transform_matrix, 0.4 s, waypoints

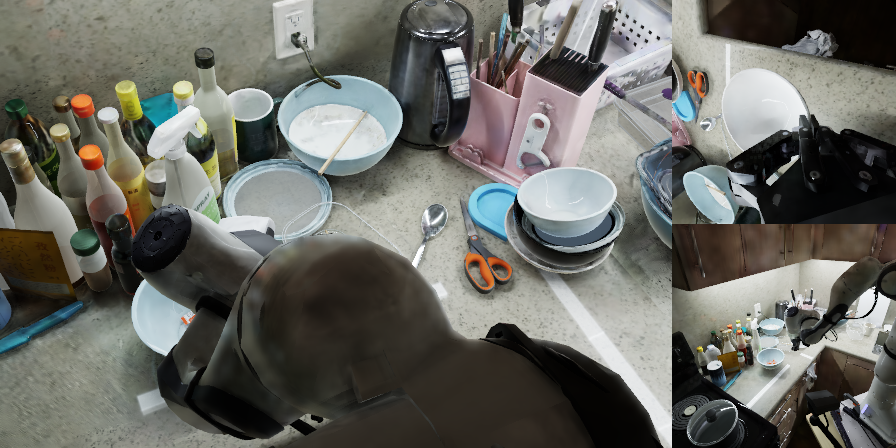R 459 212 148, 30 -28 -91, -64 65 -41, 5. Camera -60 75 1017, 63 10 -77, 16 -99 0
matrix: -0.705 -0.641 0.304 0.459 -0.709 0.646 -0.282 0.212 -0.016 -0.414 -0.910 0.148; gripper: 0.005

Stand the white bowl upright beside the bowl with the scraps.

matrix: -0.698 -0.648 0.305 0.425 -0.716 0.631 -0.298 0.243 0.001 -0.426 -0.905 0.092; gripper: 0.000
